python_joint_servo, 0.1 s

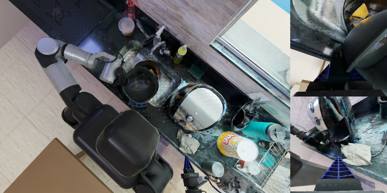R joints 43 -29 -53 -103 -125 93 -149, 130 -382 281, 68 63 -37, 43 -76 -49, 0. L joints -47 92 -45 -145 86 77 -9, 211 233 246, 3 -5 -100, 50 -87 6, 33. Camera 161 -4 1153, 10 7 -99, 66 -75 1
right.servo_j([0.753, -0.512, -0.929, -1.806, -2.183, 1.617, -2.594])
right.gripper.move(0.000)
left.servo_j([-0.819, 1.604, -0.780, -2.527, 1.505, 1.342, -0.155])
left.gripper.move(0.033)

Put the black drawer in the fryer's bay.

right.servo_j([0.739, -0.500, -0.940, -1.806, -2.166, 1.636, -2.582])
left.servo_j([-0.946, 1.297, -0.800, -2.518, 1.459, 1.554, -0.252])
left.gripper.move(0.000)
